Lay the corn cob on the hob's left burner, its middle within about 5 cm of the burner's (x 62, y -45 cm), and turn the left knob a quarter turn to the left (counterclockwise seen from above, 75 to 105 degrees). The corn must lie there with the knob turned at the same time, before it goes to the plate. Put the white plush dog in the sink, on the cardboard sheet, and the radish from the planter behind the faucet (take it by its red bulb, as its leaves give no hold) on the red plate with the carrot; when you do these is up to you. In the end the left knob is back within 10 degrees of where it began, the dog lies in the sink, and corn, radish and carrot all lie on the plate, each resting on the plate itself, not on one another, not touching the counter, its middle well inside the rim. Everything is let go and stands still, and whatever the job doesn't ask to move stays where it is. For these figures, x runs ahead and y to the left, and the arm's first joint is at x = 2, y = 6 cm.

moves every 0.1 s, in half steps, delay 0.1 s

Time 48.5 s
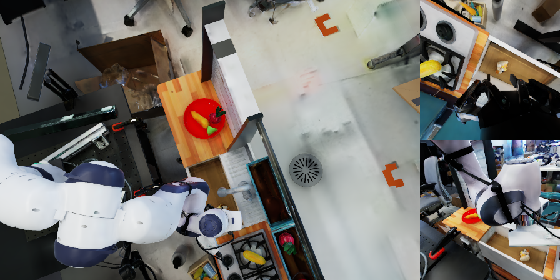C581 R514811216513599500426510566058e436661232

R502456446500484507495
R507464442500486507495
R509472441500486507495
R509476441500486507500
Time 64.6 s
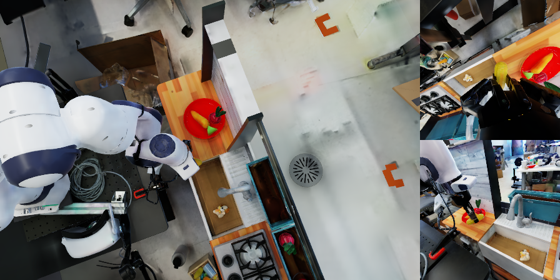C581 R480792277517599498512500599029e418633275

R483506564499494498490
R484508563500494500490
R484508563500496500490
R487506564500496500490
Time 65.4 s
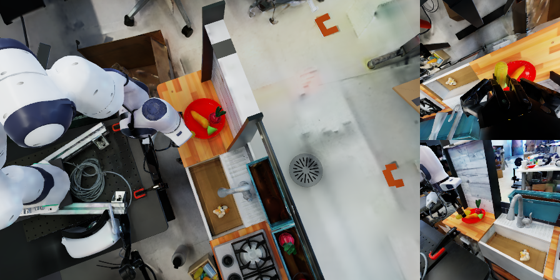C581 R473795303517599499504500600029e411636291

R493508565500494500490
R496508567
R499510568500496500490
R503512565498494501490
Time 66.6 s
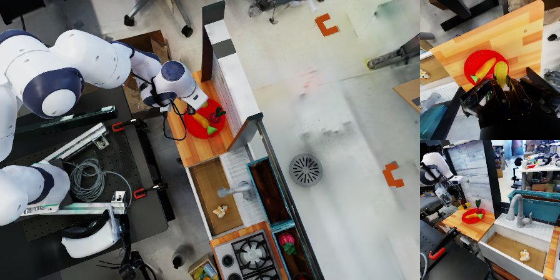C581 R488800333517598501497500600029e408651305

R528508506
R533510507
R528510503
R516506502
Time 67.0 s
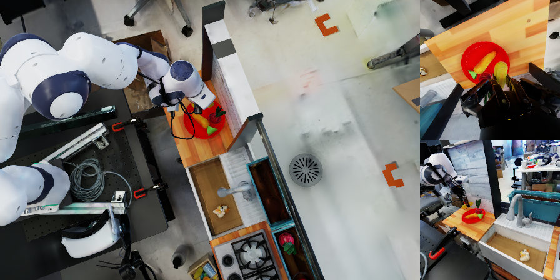C581 R493802334517598500497501600029e410655305

R507508503
R504512502
R506516501
R507516503
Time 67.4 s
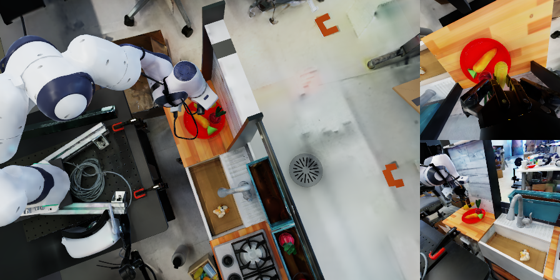C581 R495804334517599500496501600029e411657305

R505514504
R502510503
R501506502
hold
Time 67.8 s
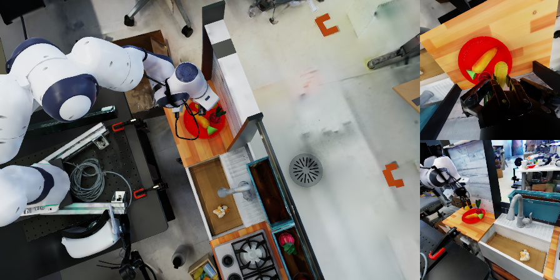C581 R495806334517599500496501600029e412659305

hold
hold
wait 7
R499516503
R498530504
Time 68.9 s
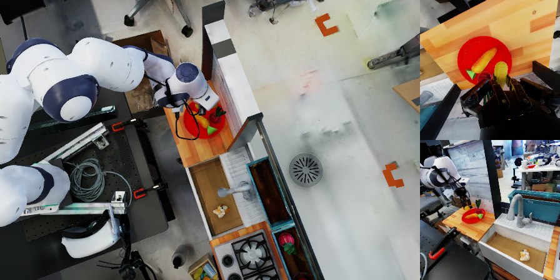C581 R495806334517599500496501600029e413661305

R499540503
R504534502
R504524502
R501518502
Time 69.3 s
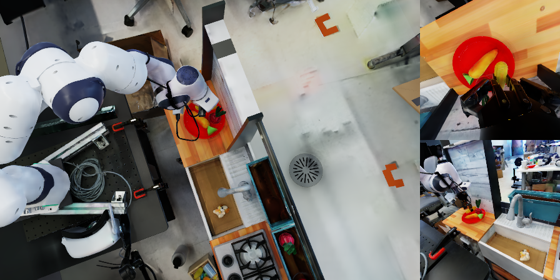C581 R495813335517599500496501600029e414665306

R498510501
R499510503
R501510502
R500516500
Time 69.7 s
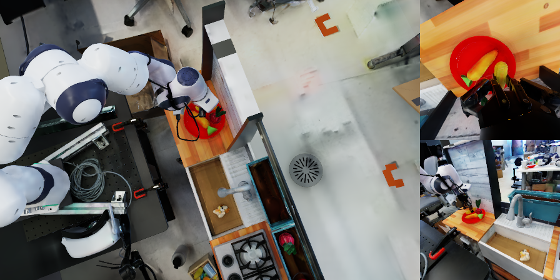C581 R495816335517599500496501600029e415668306

R500516500
R501512502
R501506502502500499514
R501500502502500499511
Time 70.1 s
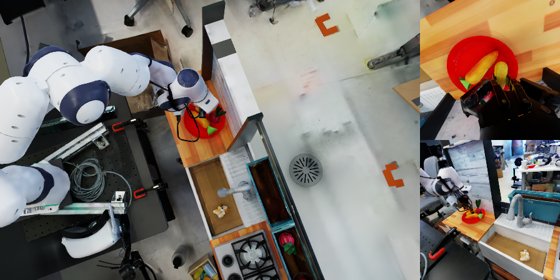C581 R495819335517599500496501600029e415670306

R500498500500500500511
hold
hold
hold
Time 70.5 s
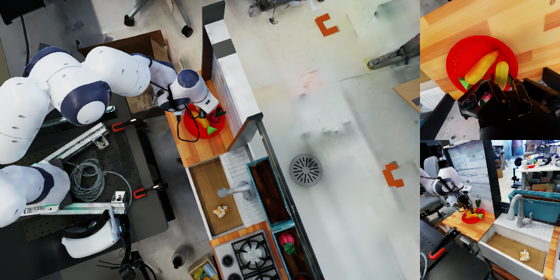C581 R495819335517599500496500600041e415669306

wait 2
R496480501
R493458500
R484426498
R479410494
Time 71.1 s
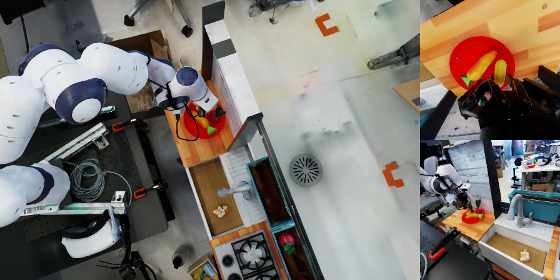C581 R494811335517599500496500600041e413663306

R479420494500500500513
R482436495500498500513
R488458493500498500524
R490462492500500500514
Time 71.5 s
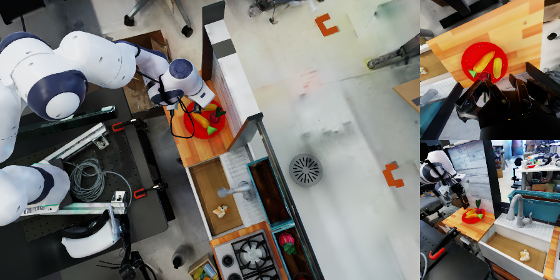C581 R491796335517599501496500600054e408650304

R491462494500500500528
R489462495497500499519
R487454494497500499518
R484444494500500500508
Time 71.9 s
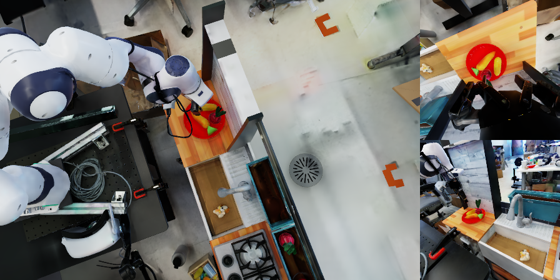C581 R489789334517599501496500600081e405644302

R484444494500498500506
R487450492
R492478496
R496496498
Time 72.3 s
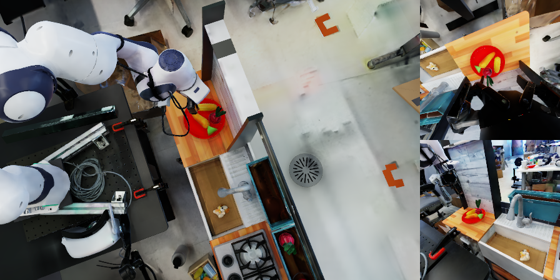C581 R487779333517599501495500600088e401636300

R502504496
R504502499
hold
hold
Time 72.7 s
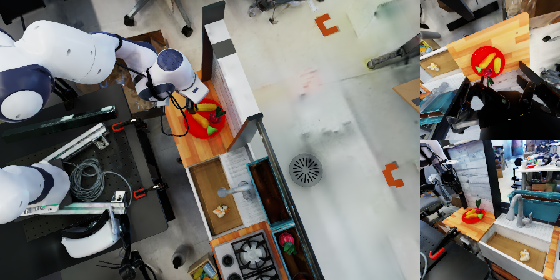C581 R486779333517599500495500600088e400635300

hold
hold
hold
hold
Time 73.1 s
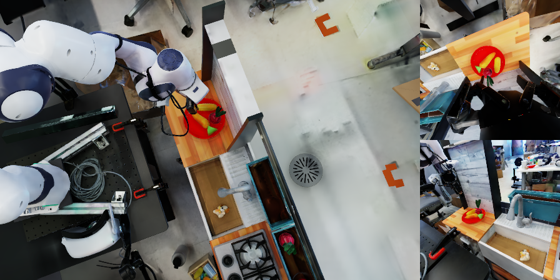C581 R486779333517599500495500600088e400635300

hold
hold
hold
hold
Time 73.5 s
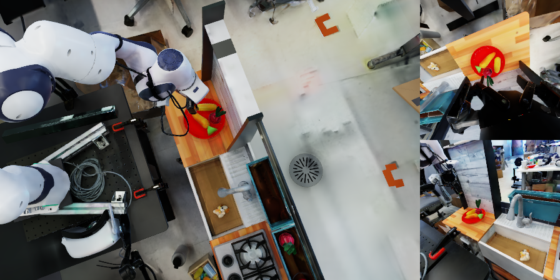C581 R486779333517599500495500600088e400635300

hold
hold
